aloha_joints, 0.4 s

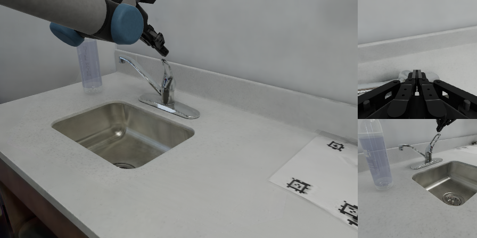R joints -181 -71 94 -157 -100 11, 740 80 203, 67 -19 -72, -27 -96 0, 1. Camera 80 -487 404, 71 55 -44, 61 -79 0
[-3.154, -1.234, 1.644, -2.736, -1.753, 0.191, 0.01]

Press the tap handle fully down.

[-3.158, -1.202, 1.625, -2.757, -1.760, 0.191, 0.00]
